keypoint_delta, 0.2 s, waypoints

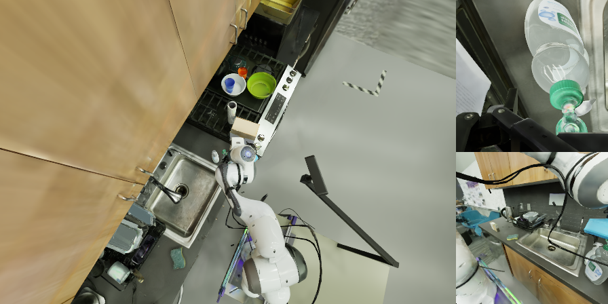R 0 1116 299, -24 94 24, -70 0 -71, 89. Camera 1466, 0 96 27, 100 0 0

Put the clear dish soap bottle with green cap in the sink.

R500500500496501495503500501
